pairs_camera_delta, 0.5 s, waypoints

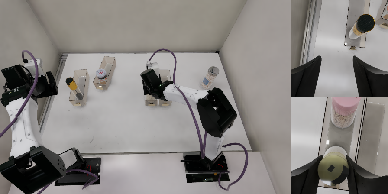R 31 -51 918, -10 -29 95, 99 -12 7, 46. L -445 -35 744, -16 -29 94, 98 -17 11, 64. Camera 849, 1 -52 -85

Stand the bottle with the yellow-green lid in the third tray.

R: position x=+3 y=+1 z=-4 rotation rx=-1.0 ry=+0.2 rz=-0.4 grip=-18 | L: rotation rx=+0.0 ry=+0.3 rz=+0.4 grip=+1
